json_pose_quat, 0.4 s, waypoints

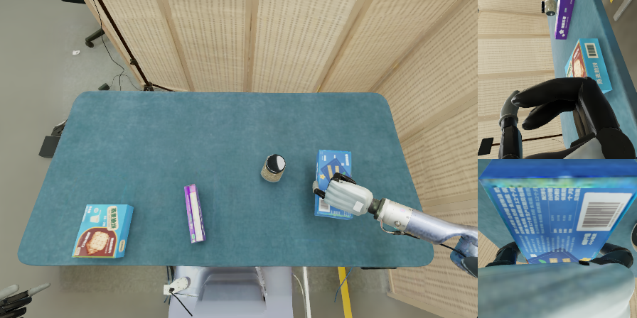R 428 -321 130, 57 -24 -79, 14 97 -19, 95, tips 2 79 130, -8 161 134, -17 81 89, -32 82 77, -48 76 69. L 133 510 134, 76 -61 -19, -15 12 -98, 97, tips 15 72 135, 25 159 140, 39 79 103, 47 79 80, 67 76 77. Camera 268 -17 741, 36 0 -93, 2 -100 1
{"right": {"position": [0.428, -0.321, 0.130], "rotation": [0.304, 0.036, 0.945, -0.114], "gripper": 0.095, "thumb": [0.002, 0.079, 0.130], "index": [-0.008, 0.161, 0.134], "middle": [-0.017, 0.081, 0.089], "ring": [-0.032, 0.082, 0.077], "little": [-0.048, 0.076, 0.069]}, "left": {"position": [0.133, 0.510, 0.134], "rotation": [0.274, -0.334, 0.696, -0.573], "gripper": 0.097, "thumb": [0.015, 0.072, 0.135], "index": [0.025, 0.159, 0.140], "middle": [0.039, 0.079, 0.103], "ring": [0.047, 0.079, 0.080], "little": [0.067, 0.076, 0.077]}}

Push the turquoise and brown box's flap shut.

{"right": {"position": [0.416, -0.342, 0.083], "rotation": [0.253, 0.177, 0.950, -0.053], "gripper": 0.065, "thumb": [0.002, 0.078, 0.130], "index": [-0.008, 0.161, 0.133]}, "left": {"position": [0.133, 0.511, 0.134], "rotation": [0.274, -0.334, 0.697, -0.572], "gripper": 0.103, "index": [0.026, 0.158, 0.140]}}
